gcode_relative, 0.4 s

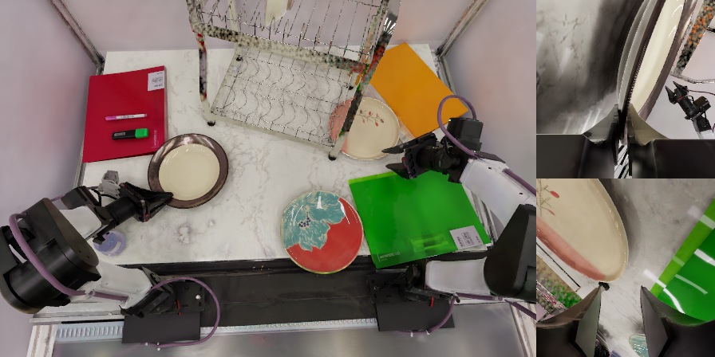R 333 -300 64, 52 20 -83, -78 -28 -56, 40. L 257 313 29, 65 -60 -48, 40 -26 88, 6. Camera 7 53 815, 35 -2 -94, -4 -100 1

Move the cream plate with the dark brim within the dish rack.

T1 G91 G1 X0.0 Y0.0 Z0.0 A0.0 B0.0 C0.0 S39.7
T2 G91 G1 X-0.3 Y-0.9 Z1.3 A-0.2 B-0.1 C0.0 S20.6
